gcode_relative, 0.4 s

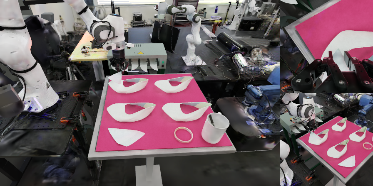R 429 200 105, -1 0 -100, 89 -45 0, 32. Camera 531 -680 632, 2 78 -63, 100 -4 0

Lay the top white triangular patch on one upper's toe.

G91 G1 X0.2 Y4.9 Z-18.5 A-0.1 B0.2 C-0.9 S0.0
